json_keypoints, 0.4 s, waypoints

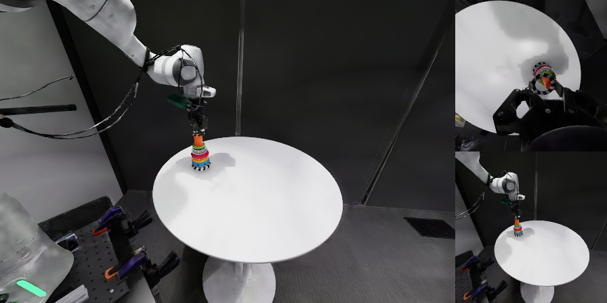R 606 158 226, 1 4 -100, 6 100 4, 61. Camera 198 -488 544, 59 64 -49, 73 -68 0
{"arm": {"points": [604.8, 153.5, 346.2, 603.8, 117.3, 224.9, 608.6, 198.1, 227.8]}}

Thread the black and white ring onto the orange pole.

{"arm": {"points": [620.1, 180.4, 343.3, 617.8, 160.0, 223.3, 621.3, 201.0, 223.3]}}
